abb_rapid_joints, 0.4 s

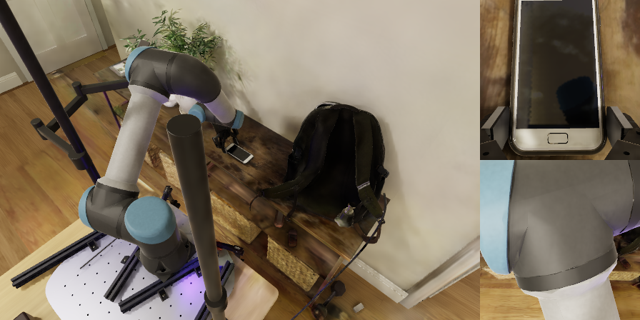R joints -161 -34 90 -135 -116 114, 580 231 339, -2 -47 -88, -100 4 1, 69. Camera -146 -414 1378, 50 41 -76, 63 -78 0
MoveAbsJ [-160.8,-33.8,90.3,-135.1,-115.8,114.0], vmax, fine, tool0;
g_MoveTo 68.6;

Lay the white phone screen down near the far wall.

MoveAbsJ [-161.0,-35.5,90.9,-135.1,-115.8,113.2], vmax, fine, tool0;
g_MoveTo 28.5;
